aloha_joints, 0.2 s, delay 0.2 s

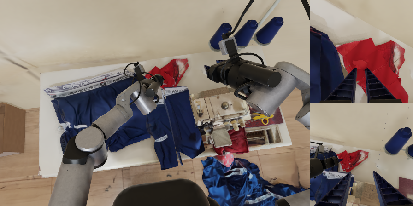R joints -84 -99 68 -117 -84 47 -54, 484 -275 321, 67 21 -71, 26 -97 -4, 49. L joints -78 8 -78 -39 52 35 1, 567 -86 31, 58 -27 -77, 23 -85 47, 20. Camera 189 -27 978, 26 -4 -96, -14 -99 0
[-1.361, 0.148, -1.368, -0.682, 0.909, 0.612, 0.014, 0.19, -1.464, -1.730, 1.179, -2.049, -1.468, 0.817, -0.940, 0.47]

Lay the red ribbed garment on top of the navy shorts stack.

[-1.358, 0.165, -1.371, -0.715, 0.900, 0.632, -0.006, 0.00, -1.464, -1.730, 1.179, -2.049, -1.468, 0.817, -0.940, 0.48]
